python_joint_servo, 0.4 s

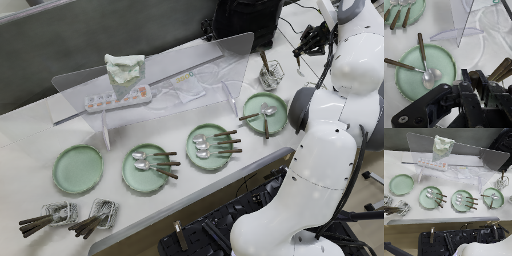R joints -44 53 -19 -51 44 75 50, 509 -462 295, 17 58 -80, 95 -32 -3, 15. Camera 138 173 1039, 34 -17 -92, -45 -89 0
arm.servo_j([-0.775, 0.922, -0.338, -0.882, 0.762, 1.312, 0.870])
arm.gripper.move(0.015)

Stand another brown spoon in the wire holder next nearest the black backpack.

arm.servo_j([-0.798, 0.834, -0.295, -1.129, 1.015, 1.516, 1.030])
arm.gripper.move(0.000)
